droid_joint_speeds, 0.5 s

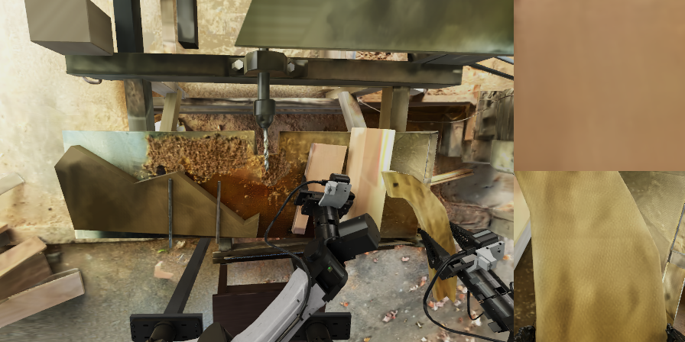R joints -49 111 84 -49 -37 -63, 349 -462 123, 59 25 -77, 34 -94 -4, 61. L joints -51 154 132 -40 -24 -37, 440 -218 15, 59 -9 -80, -14 -99 0, 91. Camera 579 -41 637, -17 -1 -99, 0 -100 1

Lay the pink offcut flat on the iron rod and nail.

[0.00, 0.00, 0.00, 0.00, 0.00, 0.00, 0.53, 0.06, -0.33, -0.26, 0.12, 0.19, 0.25, 0.20]
